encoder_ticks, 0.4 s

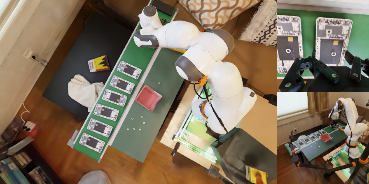R joints -13 44 -9 -106 14 149 -36, 585 -239 271, -1 1 -100, -7 100 1, 80. Camera 374 217 1407, 5 -8 -100, -85 -52 0
1904,2551,1941,843,2209,3743,1634,80

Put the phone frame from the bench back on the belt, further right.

1898,2574,1947,861,2210,3751,1628,39
